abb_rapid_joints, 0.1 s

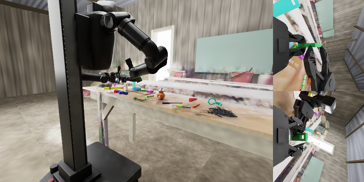R joints -23 -48 67 -119 -14 6 -31, 456 3 187, 83 55 -4, 52 -74 43, 60. L joints 2 20 -22 -97 4 -7 -23, 483 3 123, 66 -74 -7, -74 -64 -20, 16. Camera -577 -840 258, 76 62 -18, 63 -77 0
T_ROB_R: MoveAbsJ [-22.7,-47.7,66.7,-118.6,-13.9,5.5,-30.6], vmax, fine, tool0;
T_ROB_R: g_MoveTo 59.7;
T_ROB_L: MoveAbsJ [1.6,20.4,-22.1,-96.5,4.2,-7.2,-23.3], vmax, fine, tool0;
T_ROB_L: g_MoveTo 15.9;

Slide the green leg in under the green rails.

T_ROB_R: MoveAbsJ [-22.4,-48.2,66.7,-119.1,-13.8,5.4,-30.9], vmax, fine, tool0;
T_ROB_R: g_MoveTo 59.8;
T_ROB_L: g_MoveTo 1.8;
